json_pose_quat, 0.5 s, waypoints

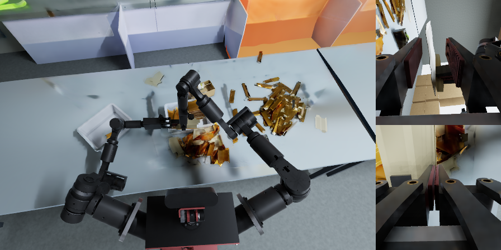R 427 12 274, 1 0 -100, -100 0 -1, 1. L 470 24 261, 0 -100 -1, -13 -1 99, 30. Camera -120 15 1313, 48 -2 -88, -5 -100 0
{"right": {"position": [0.427, 0.012, 0.274], "rotation": [0.003, -0.708, 0.706, -0.001], "gripper": 0.001}, "left": {"position": [0.470, 0.024, 0.261], "rotation": [0.702, 0.710, -0.045, 0.045], "gripper": 0.030}}

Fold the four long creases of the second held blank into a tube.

{"right": {"gripper": 0.000}, "left": {"position": [0.470, 0.017, 0.262], "rotation": [0.702, 0.710, -0.046, 0.045], "gripper": 0.022}}
